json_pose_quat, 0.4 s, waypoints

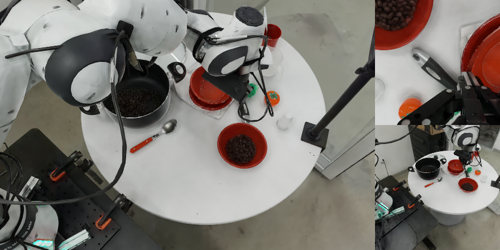R 693 -141 115, 2 0 -100, -1 100 0, 2. Camera 181 -385 950, 35 30 -89, 65 -76 0
{"arm": {"position": [0.693, -0.141, 0.115], "rotation": [0.011, -0.005, 1.000, -0.001], "gripper": 0.002}}

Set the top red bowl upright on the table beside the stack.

{"arm": {"position": [0.618, -0.163, 0.164], "rotation": [-0.004, -0.007, 1.000, -0.001], "gripper": 0.000}}
